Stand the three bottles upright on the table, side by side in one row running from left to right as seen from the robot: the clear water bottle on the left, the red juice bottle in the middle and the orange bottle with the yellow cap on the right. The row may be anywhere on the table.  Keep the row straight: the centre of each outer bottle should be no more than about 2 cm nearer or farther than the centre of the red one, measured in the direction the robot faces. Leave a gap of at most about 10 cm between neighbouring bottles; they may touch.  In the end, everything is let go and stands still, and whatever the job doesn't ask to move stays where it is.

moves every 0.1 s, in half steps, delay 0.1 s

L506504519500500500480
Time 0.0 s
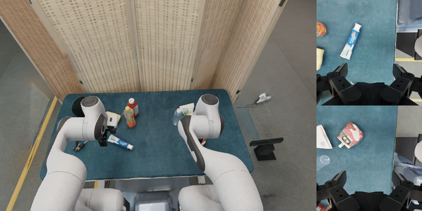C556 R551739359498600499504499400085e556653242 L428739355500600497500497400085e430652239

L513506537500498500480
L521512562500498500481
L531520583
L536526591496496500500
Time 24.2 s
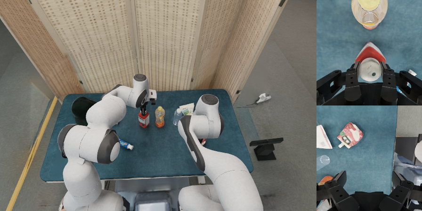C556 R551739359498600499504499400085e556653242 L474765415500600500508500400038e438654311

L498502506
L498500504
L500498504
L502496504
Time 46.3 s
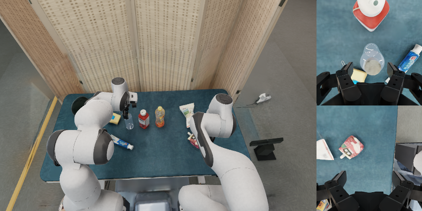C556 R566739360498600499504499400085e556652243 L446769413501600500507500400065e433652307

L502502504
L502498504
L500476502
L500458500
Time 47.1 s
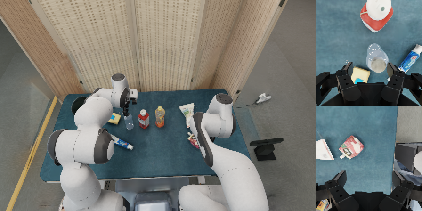C556 R566739360498600499504499400085e556652243 L446762416501600501507501400065e433652307

L496406476
L496444476
L496476476
L496492476
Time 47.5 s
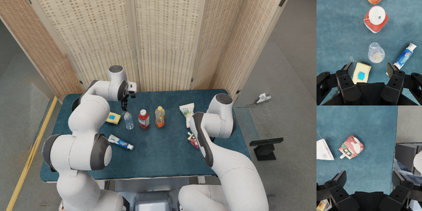C556 R566739360498600499504499400085e556652243 L447749416501600502507502400065e433650302

L496496478
L496496478
L496494480
L495494484
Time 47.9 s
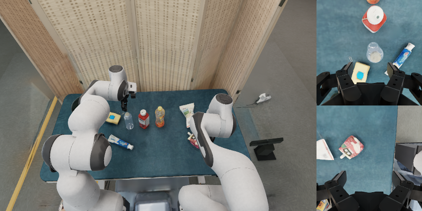C556 R566739360498600499504499400085e556652243 L446749415501600500507500400065e433649301

L497494486
L497494488
L499496492
L498498496
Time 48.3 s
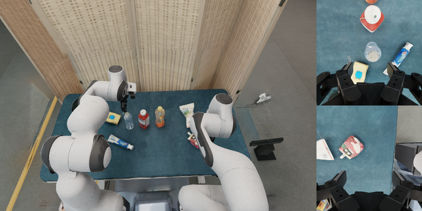C556 R566739360498600499504499400085e556652243 L446748414501600500507500400065e432649300

hold
hold
L500504504
L500502504
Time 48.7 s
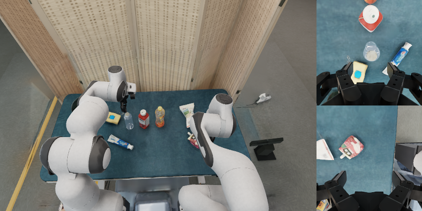C556 R566739360498600499504499400085e556652243 L446748413501600500507500400065e432649299

L500502504
L502502504
L502502504
L502502504
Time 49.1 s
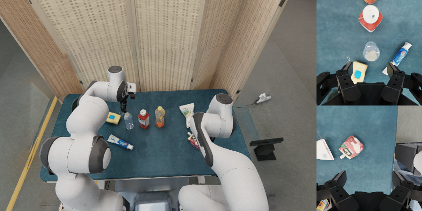C556 R566739360498600499504499400085e556652243 L446748413501600500507500400065e432649299

L500502504
L500502504
L500502504
L500502504
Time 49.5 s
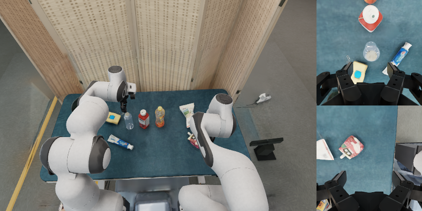C556 R566739360498600499504499400085e556652243 L446748413501600500507500400065e432649299

L500502504
L500502504
L500502504
L500502504
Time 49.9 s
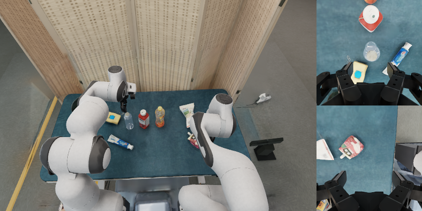C556 R566739360498600499504499400085e556652243 L446748413501600500507500400065e432649299

L500502504
L500502504
L500502504
L500502502
done
